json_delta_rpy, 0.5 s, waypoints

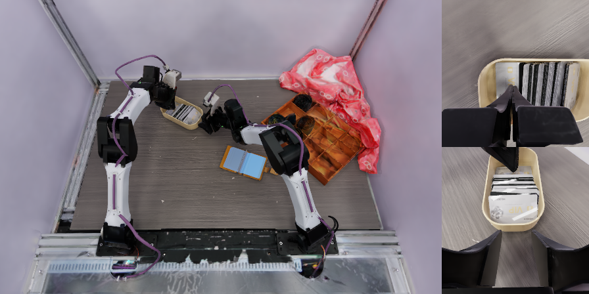R 490 55 43, 49 82 -30, 86 -52 -1, 49. L 571 189 41, 49 -39 -78, -52 -85 9, 0. Camera -158 -29 966, 49 1 -87, -1 -100 -2

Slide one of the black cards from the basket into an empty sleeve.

{"right": {"grip": 0.56}, "left": {"position": {"x": -7.7, "y": -9.2, "z": 0.4}, "rotation": {"roll": -0.1, "pitch": 0.0, "yaw": 0.0}}}
